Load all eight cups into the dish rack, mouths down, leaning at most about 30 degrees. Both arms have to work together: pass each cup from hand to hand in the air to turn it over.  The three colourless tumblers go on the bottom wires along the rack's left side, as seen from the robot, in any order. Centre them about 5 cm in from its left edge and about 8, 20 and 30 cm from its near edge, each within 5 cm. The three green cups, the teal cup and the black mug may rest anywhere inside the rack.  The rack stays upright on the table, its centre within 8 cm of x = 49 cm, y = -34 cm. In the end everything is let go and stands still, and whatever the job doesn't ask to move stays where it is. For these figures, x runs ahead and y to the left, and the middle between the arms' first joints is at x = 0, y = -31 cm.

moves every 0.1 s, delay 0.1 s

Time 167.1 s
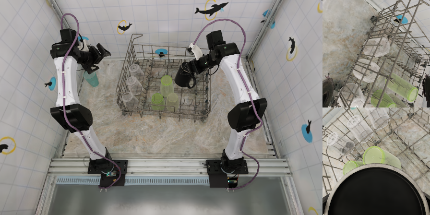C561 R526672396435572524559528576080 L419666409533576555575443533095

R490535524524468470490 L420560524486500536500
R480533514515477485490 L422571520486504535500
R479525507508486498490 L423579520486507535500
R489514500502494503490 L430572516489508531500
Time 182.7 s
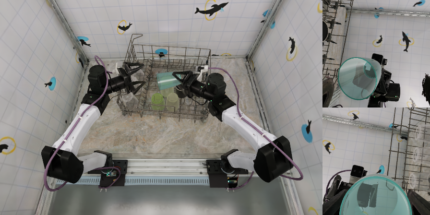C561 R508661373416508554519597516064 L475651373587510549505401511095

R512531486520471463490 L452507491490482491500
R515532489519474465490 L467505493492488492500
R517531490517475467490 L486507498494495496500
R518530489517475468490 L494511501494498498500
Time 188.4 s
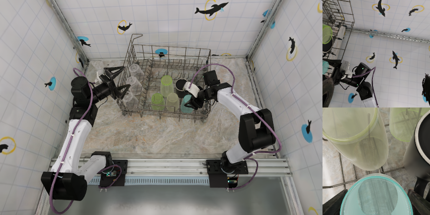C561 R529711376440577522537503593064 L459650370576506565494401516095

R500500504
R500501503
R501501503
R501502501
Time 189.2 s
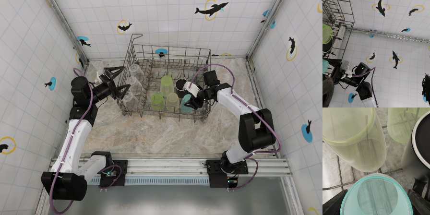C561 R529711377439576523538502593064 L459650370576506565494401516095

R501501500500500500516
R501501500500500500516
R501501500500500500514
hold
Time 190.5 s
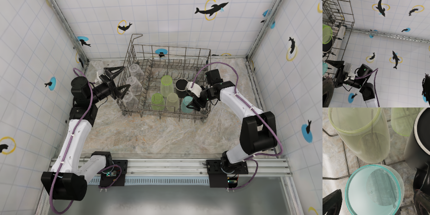C561 R533706373441578520538505592078 L459650370576506565494401516095

R515454479499497502500
R511463487501498502500
R507470495503499502500
R504478495503499503500
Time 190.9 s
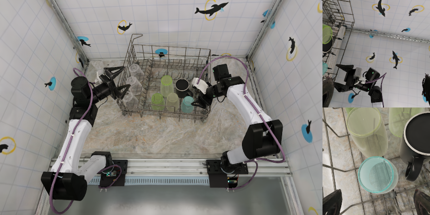C561 R538697371442578521538504592078 L459650370576506565494401516095

R502480495503499503500
R501481495503499503500
R500481495503499503500
R500481495503499503500
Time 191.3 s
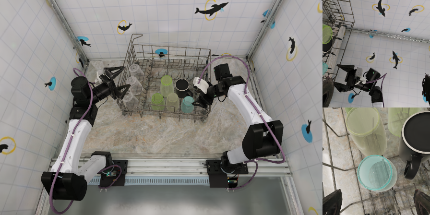C561 R538696371442578521539504592078 L459650370576506565494401516095

R500481495503499503500
R500482496503499502500
R499488498502499502500
R499496498
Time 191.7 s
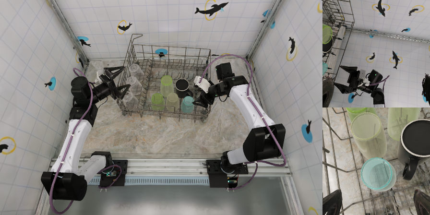C561 R538692371440577523538502592078 L459650370576506565494401516095

R500502499
R501502500
R501502500
R500502500
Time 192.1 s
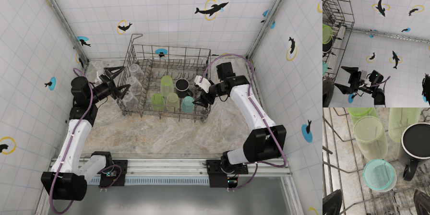C561 R538691370439576523538502593078 L459650370576506565494401516095

R500502500
R500502500
R500502500
hold
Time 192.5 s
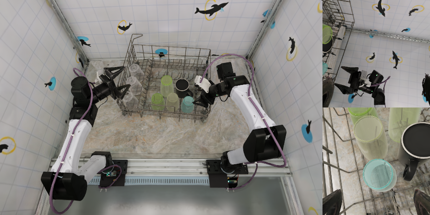C561 R538691370439576523538502593078 L459650370576506565494401516095

hold
hold
hold
hold
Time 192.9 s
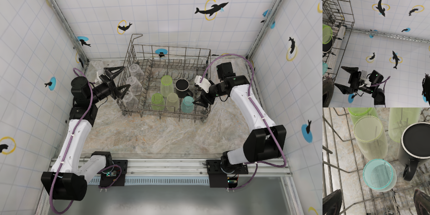C561 R538691370439576523538502593078 L459650370576506565494401516095

hold
hold
hold
hold
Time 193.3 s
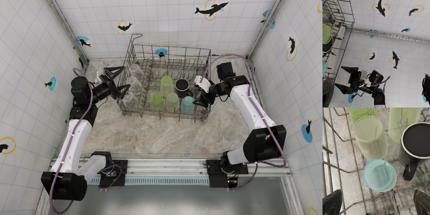C561 R538691370439576523538502593078 L459650370576506565494401516095

done
